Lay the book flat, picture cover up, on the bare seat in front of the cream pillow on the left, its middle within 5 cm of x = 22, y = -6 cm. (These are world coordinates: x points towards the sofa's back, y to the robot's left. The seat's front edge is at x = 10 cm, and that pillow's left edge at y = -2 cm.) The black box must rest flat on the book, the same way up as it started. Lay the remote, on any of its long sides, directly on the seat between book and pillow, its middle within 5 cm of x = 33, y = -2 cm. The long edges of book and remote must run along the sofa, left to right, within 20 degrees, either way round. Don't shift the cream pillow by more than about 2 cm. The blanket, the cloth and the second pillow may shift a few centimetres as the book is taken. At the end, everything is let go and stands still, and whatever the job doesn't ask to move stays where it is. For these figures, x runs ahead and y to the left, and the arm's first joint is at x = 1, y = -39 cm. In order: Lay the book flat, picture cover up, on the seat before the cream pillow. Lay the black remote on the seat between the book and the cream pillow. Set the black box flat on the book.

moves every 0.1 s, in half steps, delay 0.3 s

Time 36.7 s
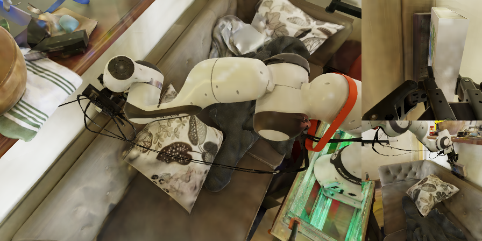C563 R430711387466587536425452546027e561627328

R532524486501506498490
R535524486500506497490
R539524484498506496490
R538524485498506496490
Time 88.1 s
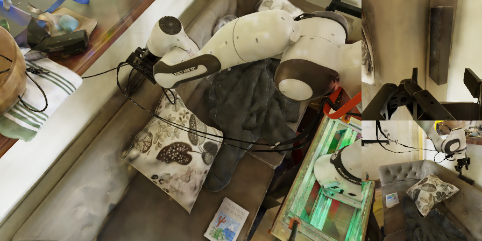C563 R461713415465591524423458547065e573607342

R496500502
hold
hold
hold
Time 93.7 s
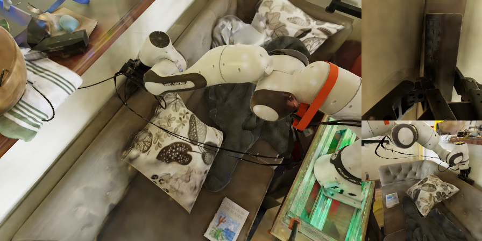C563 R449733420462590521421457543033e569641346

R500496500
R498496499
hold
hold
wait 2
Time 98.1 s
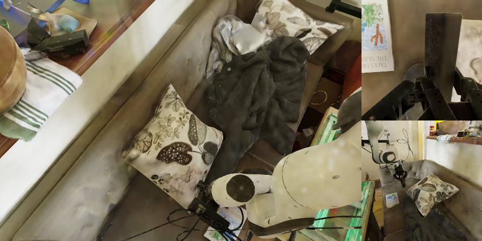C563 R526751285486598511420482557032e580589275

R455646423
R454636437
R455622450
R457612457
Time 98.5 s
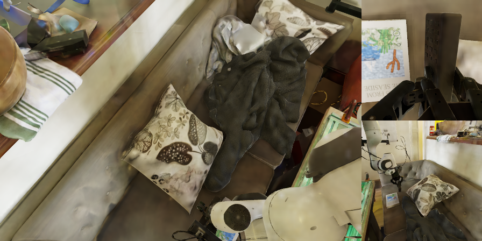C563 R526769271487599511420483558032e576605265

R462594463
R467578467
R474556471
R476540475
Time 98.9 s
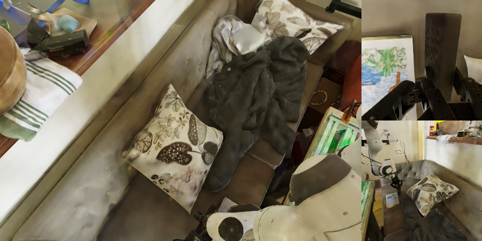C563 R523783266486598512421482558032e573618260

R479530478
R481524482
R484522484
R486524485
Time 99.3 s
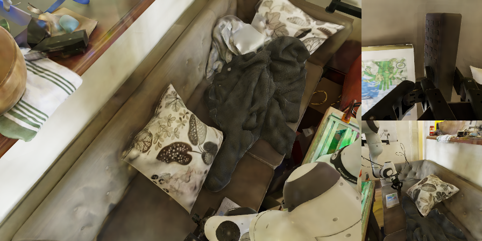C563 R522787265486598512421481558032e573623259

R489522485
R489516487
R493510493
R495502496
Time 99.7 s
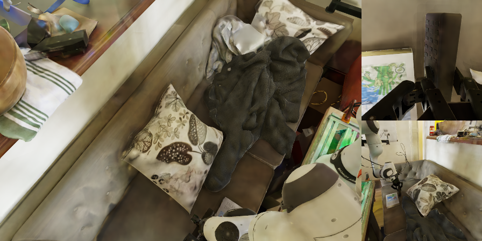C563 R521788264485598511422481559032e573625258

hold
R502496501
R503496502
R503496502
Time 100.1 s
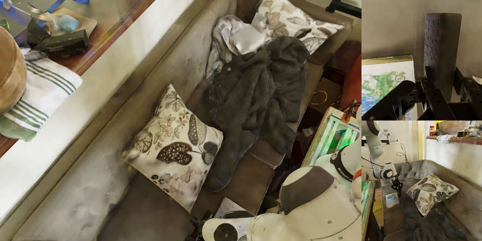C563 R519790262484598511422481559032e572627258

R503494502
R502494501
R502494501
R502494501
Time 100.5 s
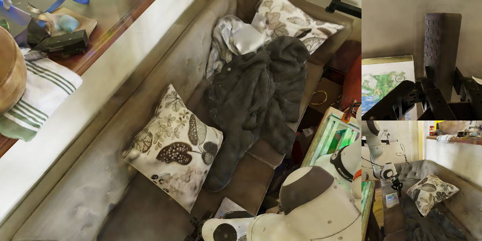C563 R519790262485598511421482559032e572627258

R502494501
R502494501
R502494501
R503496502
R502496504
R504498505
R502498504
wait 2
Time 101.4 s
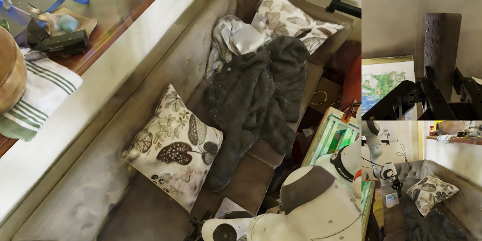C563 R519790262485598511421482559032e572627258

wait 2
R500508500
R497514500502500501490
R497516500
R497522500503500502490
R496528502504500505490
R494532501505500506490
R493536500504500505490
R488538496503500507490
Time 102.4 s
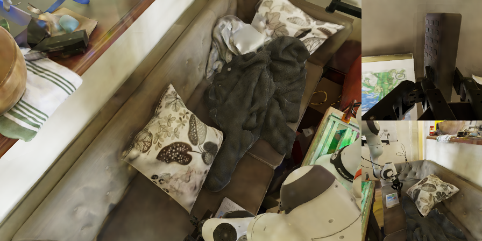C563 R520790263486598511421482559032e573627258

R485536497503500507490
R484538496503500507490
R484538496503500507490
R484536496503500507490
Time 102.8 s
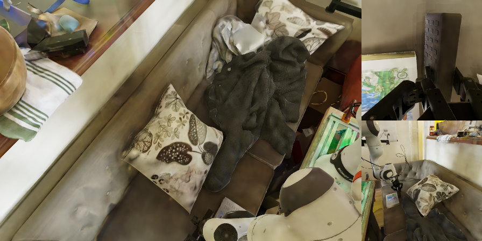C563 R521792264486598512421482559032e573629257

R484538496503500507490
R485538497503500507490
R485538497503500507490
R486536495503500507490
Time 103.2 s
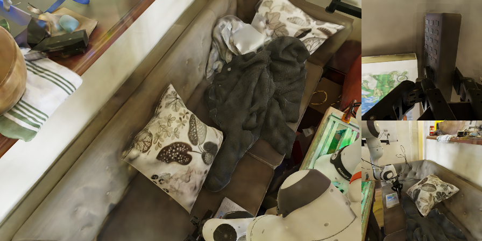C563 R521795264486598512421482558032e573631257

R500500500500500500490
hold
hold
hold
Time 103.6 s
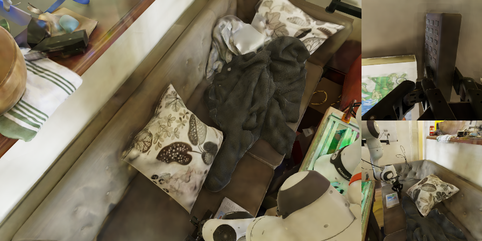C563 R521795263486598512421481558031e573632257

R500502500500500500520
R501502498500500500520
R501502498500500500520
R501502498500500500514
R501502498500500500506
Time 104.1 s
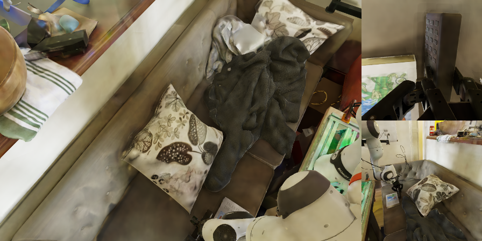C563 R520795264486598512421481558037e573631257

hold
hold
hold
hold
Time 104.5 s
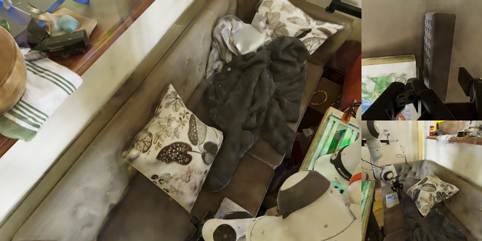C563 R521795264486598512421481558051e573630257

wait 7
R502492501
R503482502
R506456505
R510430507
R509400521
R511380535500496500500
R513360564498494499500
R514346589498492499500
R514336611496490499500
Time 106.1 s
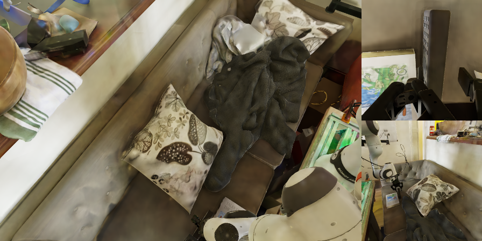C563 R522786265486598512421482558051e573622259

R515332619496488499500
R511332619490494503500
R506334615488498506500
R494336611482508512500
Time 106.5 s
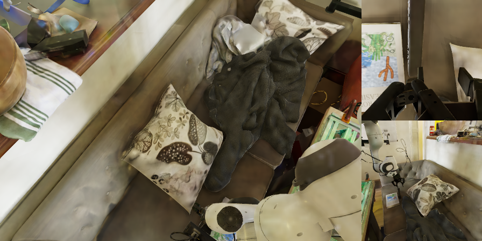C563 R522767278487599511418483555051e574603270

R482340610478514516500
R474342612476520520500
R469344615475522521500
R470348614476524520500
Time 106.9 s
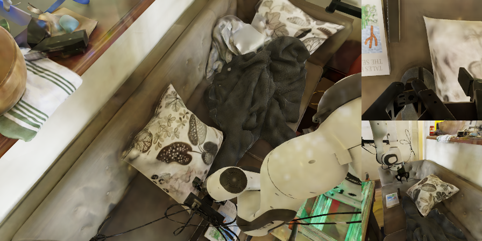C563 R521745295484599504421485560051e579584290

R482388583485516514500
R483396579486514512500
R489426549490510510500
R485418556487514511500
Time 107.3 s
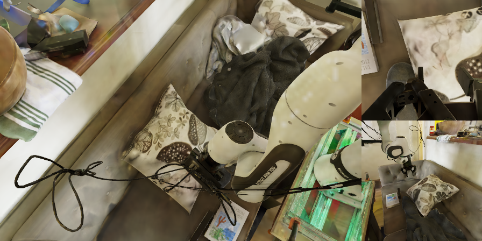C563 R515725312474597495431486571051e590572312

R488434551489512509500
R480416572486518509500
R485434558490514507500
R473412575485518511500
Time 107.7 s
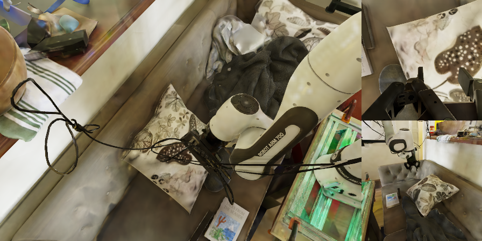C563 R513714320469594490436487576051e601566321

R464390587481522516500
R453368607477526518500
R448356620476528520500
R445350621476528522500
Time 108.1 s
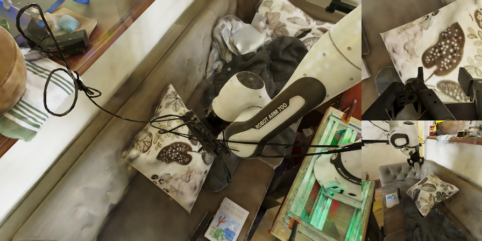C563 R511703330464592486444490582051e610562323

R443348617476526522500
R433350610478522524500
R424354605480518525500
R411356603482512529500
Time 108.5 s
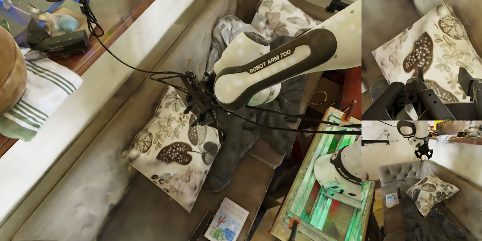C563 R505684347453586481457496590051e617559319

R400360601483508530500
R392364602482506532500
R386368603481504533500
R384372606479504532500
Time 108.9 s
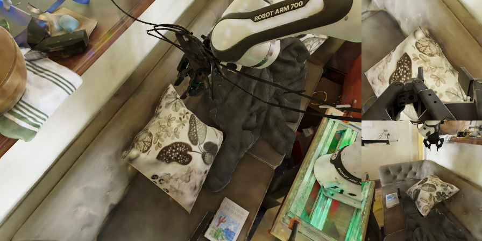C563 R494663361442579479462497592051e619559319

R383374611479504532500
R382378612479504529500
R382384612480504528500
R383406598481504523500
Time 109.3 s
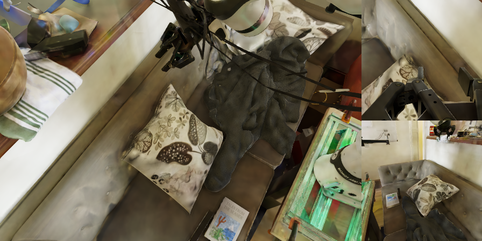C563 R480643373431568475462496593051e618561328

R382428585484504518500
R382460565487504511500
R381482552488504506500
R384496542490504503500
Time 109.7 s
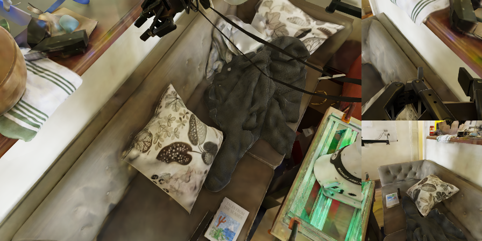C563 R466626385423557471463496593051e613568339

R388502540492504501500
R408504539493506500500
R428506539493506500500
R453506538494506498500
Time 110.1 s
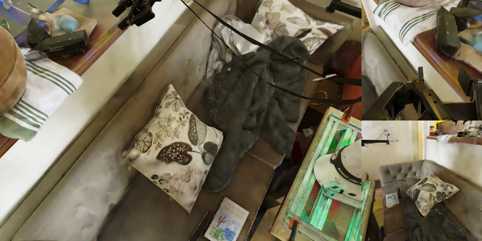C563 R451623387422554469462497592051e605576347

R470506535494506498500
R482506532495506496500
R486506529495506496500
R488508526495506496500
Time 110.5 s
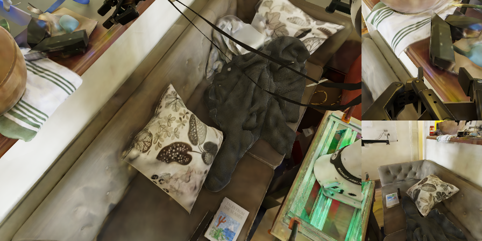C563 R443623389421553468461497592051e599582350

R490510525495506496500
R490510520497506498500
R492506514
R494500508
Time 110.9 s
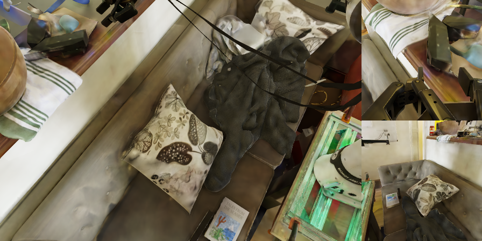C563 R443623391421553469462499593051e597584351

R498496503
R502496501
hold
hold
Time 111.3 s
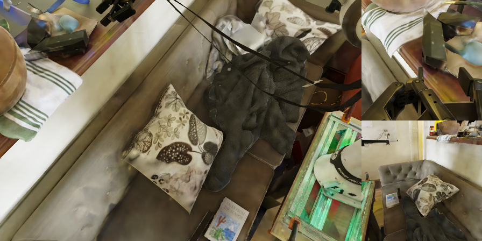C563 R441624392421553469464500593051e596585351

R504500498
R504500498
R504500498
R504500498
R504500498
R504500498
R504500498
R504500498
R504500498
R504500498
R504500498
R504502498
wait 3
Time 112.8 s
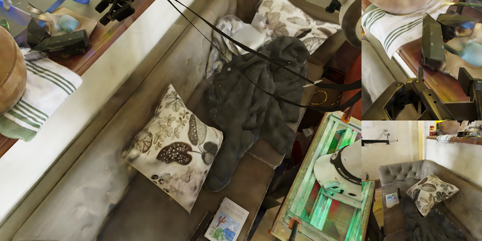C563 R441623392421553469464500593051e596585351

hold
hold
hold
hold
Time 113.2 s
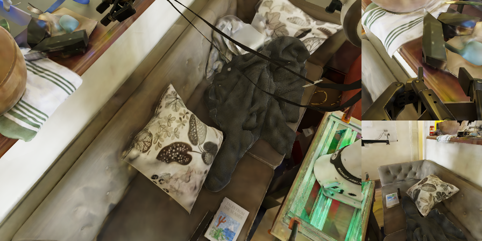C563 R442624392421553470464500593051e596585351

R490500497500500500519
R482502494500500500519
R462508488500500500517
R444514482500500500508
R425520481
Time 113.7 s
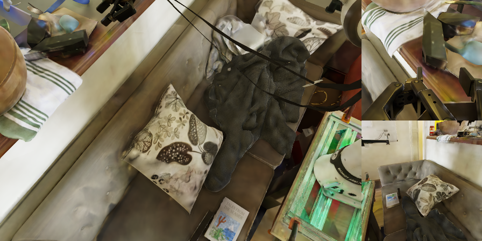C563 R442624392421554469464500593062e596585351

R410526482
R402528486
R399530489498506503500
R406530497498506503500
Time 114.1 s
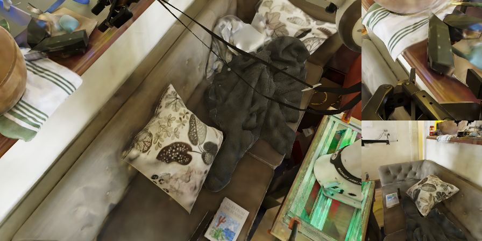C563 R436625387422554468462500593070e592588350

R416532501498506503500
R431534507499506502500
R445536507
R457538508
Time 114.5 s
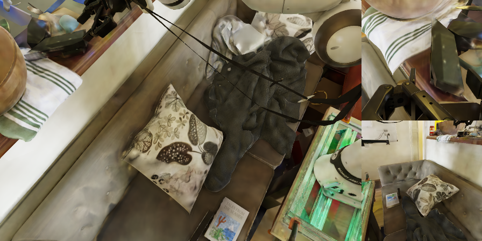C563 R426629383422554468463500593070e583596348

R464538509
R467538508
R468536507
R472532505
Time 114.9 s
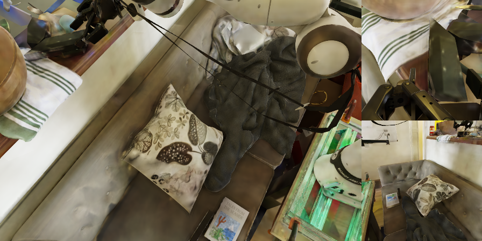C563 R421634382422554469463500593070e578603348

R476526505
R480520508
R481514509
R484512508
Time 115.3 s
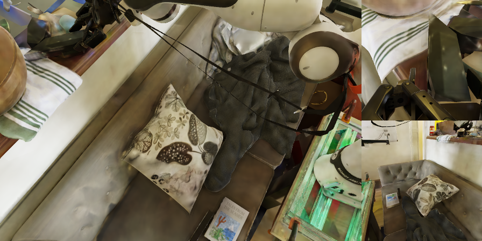C563 R419637382422554469463501593070e576606347

R484512508
R485512507
R485514507
R487508508
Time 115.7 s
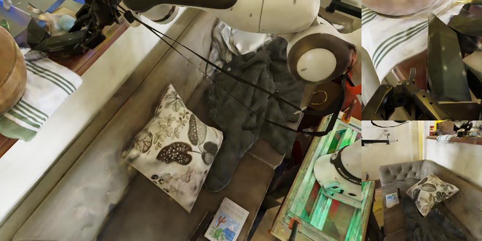C563 R418637382421553469463501593070e576608347

R490496510
R495484514
R499480512
R503484507
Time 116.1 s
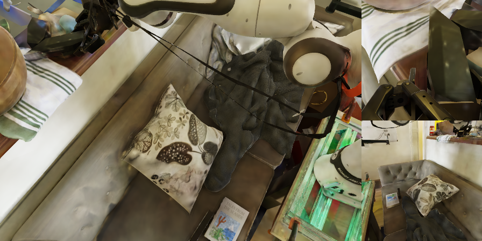C563 R417642381422555469464501593070e574610347

R503492502
hold
R502504497
R502504497
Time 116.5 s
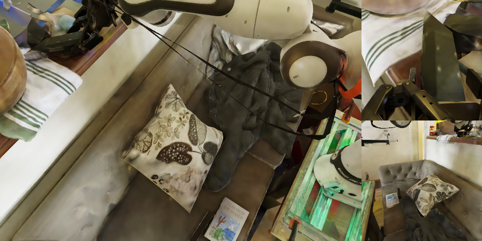C563 R416639383421553470465500594070e573612346

R502504497
hold
hold
hold
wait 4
